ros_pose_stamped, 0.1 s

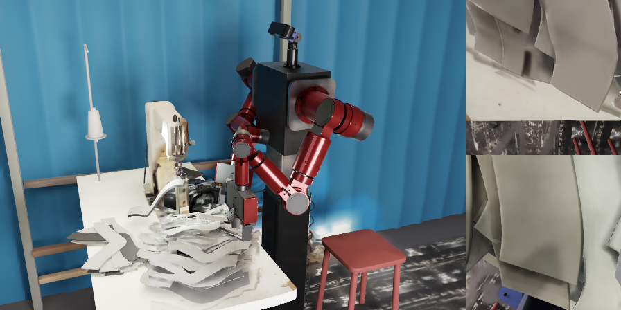R 307 121 89, 27 25 -93, 51 -86 -8, 67. L 377 438 148, 0 0 -100, 2 -100 0, 78. Camera 852 1680 889, -32 -88 -34, -94 34 0
right_pose: {position: {x: 0.3073, y: 0.1207, z: 0.0888}, orientation: {x: -0.948, y: -0.254, z: -0.168, w: 0.089}}
right_gripper: {position: 0.0674}
left_pose: {position: {x: 0.3769, y: 0.4381, z: 0.1476}, orientation: {x: 1.000, y: 0.010, z: -0.001, w: 0.000}}
left_gripper: {position: 0.0778}

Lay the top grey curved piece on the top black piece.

right_pose: {position: {x: 0.3070, y: 0.1200, z: 0.0842}, orientation: {x: -0.948, y: -0.254, z: -0.168, w: 0.089}}
right_gripper: {position: 0.0659}
